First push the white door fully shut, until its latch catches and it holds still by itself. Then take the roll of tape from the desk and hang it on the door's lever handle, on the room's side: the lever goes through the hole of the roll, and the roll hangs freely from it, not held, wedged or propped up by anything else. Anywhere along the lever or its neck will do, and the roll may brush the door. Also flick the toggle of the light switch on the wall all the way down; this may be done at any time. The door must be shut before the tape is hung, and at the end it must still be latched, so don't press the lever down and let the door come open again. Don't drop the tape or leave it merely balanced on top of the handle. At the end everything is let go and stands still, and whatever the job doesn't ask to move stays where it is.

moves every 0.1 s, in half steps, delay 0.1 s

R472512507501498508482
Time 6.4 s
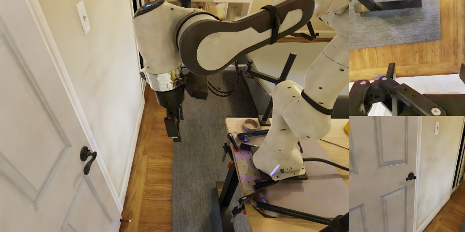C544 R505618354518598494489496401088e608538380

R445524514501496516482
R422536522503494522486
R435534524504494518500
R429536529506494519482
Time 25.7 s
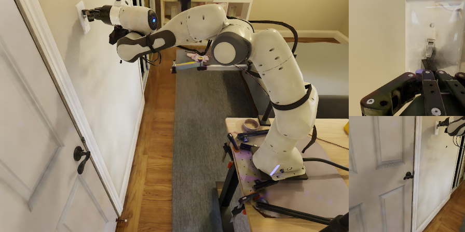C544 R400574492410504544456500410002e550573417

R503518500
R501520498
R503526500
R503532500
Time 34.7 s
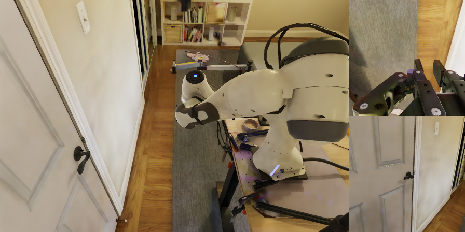C544 R520685440501592539400498509022e574564335

R558510508496526499507
R572514511496532499505
R551510508497524500500
R554512510497524500500
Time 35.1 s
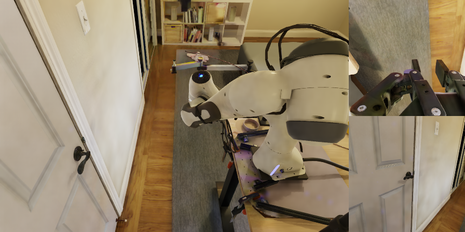C544 R531687442507593537403498523029e574564334

R558514513497528500500
R570516517494532501500
R551512515496526499500
R555514516496526499506e476514502
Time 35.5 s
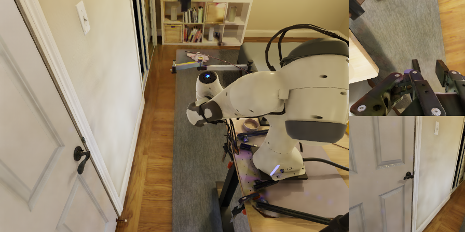C544 R542690444512593535407499536029e574564335

R558518516494528501506
R569522518494532501500
R554518515497524500500
R555520516497526500500
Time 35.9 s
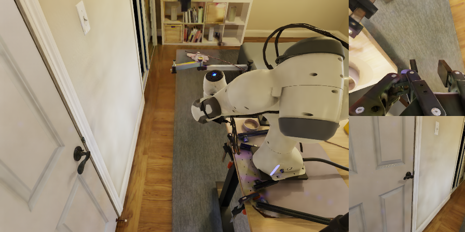C544 R553692447516594531413499549035e571564337

R558522516497526500500e460514518
R567526520497530500500e453514527
R551520518497524500500
R555518523498522499500
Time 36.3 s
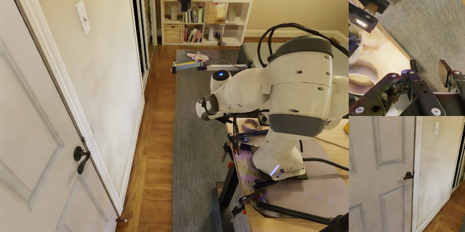C544 R564695448521594527421500561035e567565340

R558518526500524500500
R569522528500526500500
R553518526500518500500
R556518529500518500500
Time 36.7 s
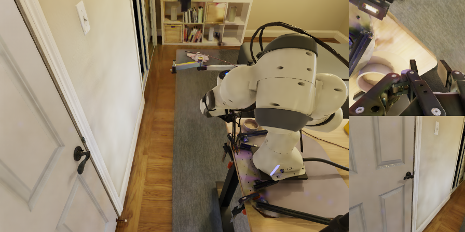C544 R575698450525594523431500572035e561566345

R559518531500520500500e446514560
R566520531502522501500e443516567
R555516530502518501500
R547514530502516501500
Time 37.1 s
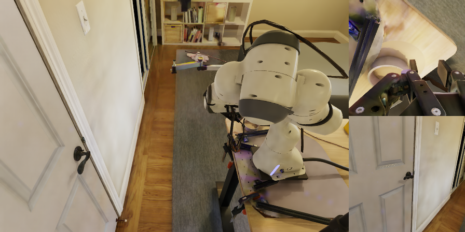C544 R586701453527594520440501580035e555567352

R537514530500512500500
R530512530502510501500
R522512531503508500500
R515510531503506500500e468524533
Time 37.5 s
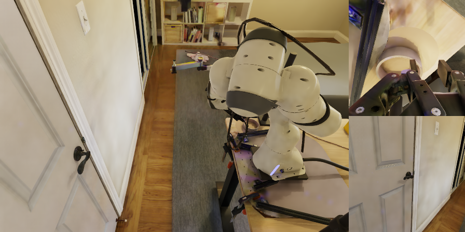C544 R594702454529594516448501586035e550568359

R509508529
R507506528503502500500
R505506526
R505508526500502500500
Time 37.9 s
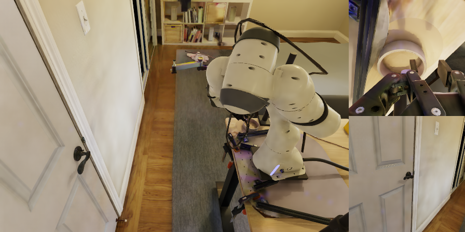C544 R598703455530594516452500588035e547569363

R504508525
R499508524
R495508521
R490506520
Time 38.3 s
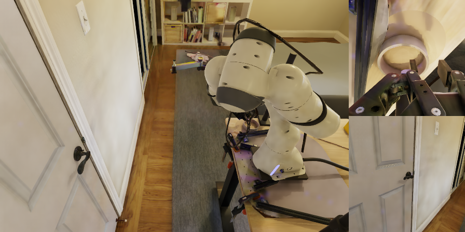C544 R601703456531594515455500589035e546570365

R487506518
R487506518
R487506518
R488504516
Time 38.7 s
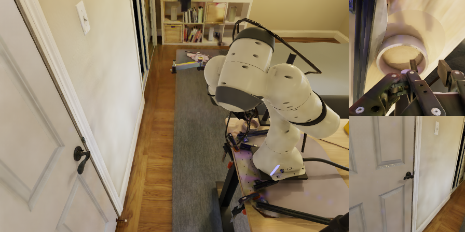C544 R600704457530594515454500589035e546571366

R493502512
R496502505
hold
R499502494
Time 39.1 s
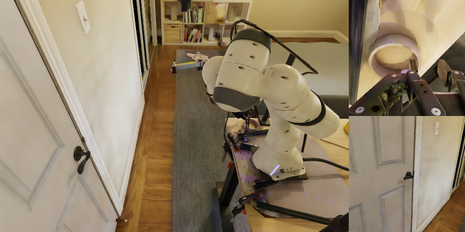C544 R599704459530594516453500588035e544572367

R499500494
R500500497
hold
hold
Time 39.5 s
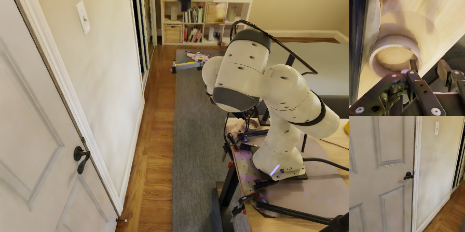C544 R599704459530594515453501588035e544572367

R506498495
R513498492
R519514494
R521528498
R523538502
R522540511
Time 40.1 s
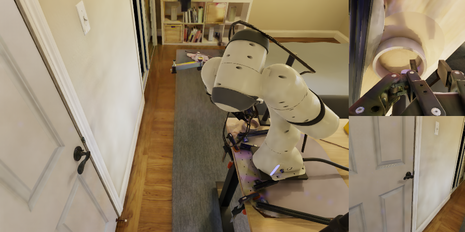C544 R601707457529595515453500588035e543573369

R517532517
R514526518
R511518516
R506512512
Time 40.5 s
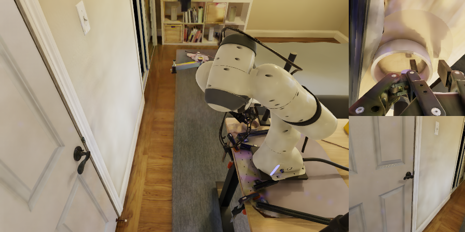C544 R603712458529595515453501588035e539578374

R504506508
R502502507
R502502504501500498465
R502500504501502498465
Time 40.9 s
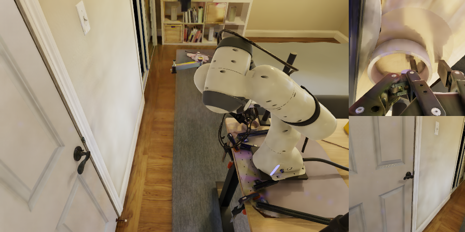C544 R604713459530594515453501588033e538580375

R502500504501502498470
R502500504503502500480
R502500504502502501489
R502500497500502500493
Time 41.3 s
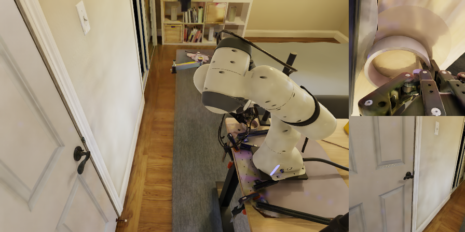C544 R604713460530594516453500588007e537580375

R501500496500500500493
R501500496500500500493
R501500496
R501500496
R501500496
R501500496
R501500496
R501500496
R501480496
R501460496
R488424493
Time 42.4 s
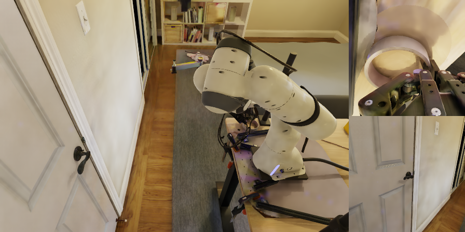C544 R604713460530594516454500589007e538579375

R474392491e592392419
R468410489e585404429
R473446480498502506493
R487480478496502505493
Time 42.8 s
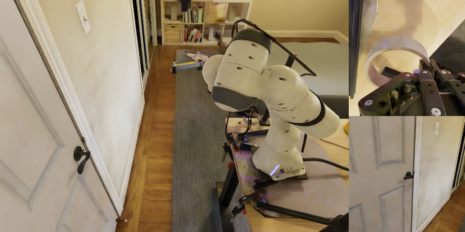C544 R602701461531594517452500588007e545571368

R499490492
R500490500
R499488504
R496490505
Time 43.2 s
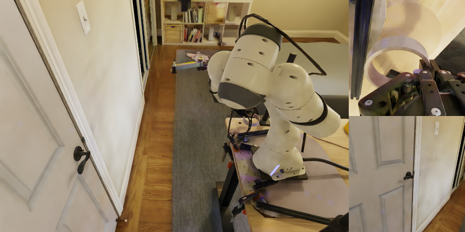C544 R601700459530594515453501588007e548568366

R496494502
R496498499
hold
hold
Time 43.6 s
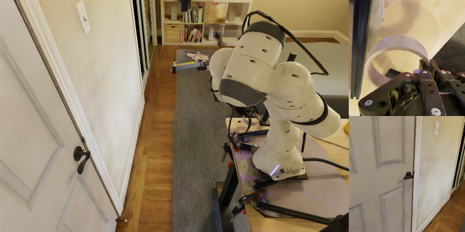C544 R601699459530594515453501588007e549566366

hold
hold
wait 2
R467476498500484500493
R433452493500468500493
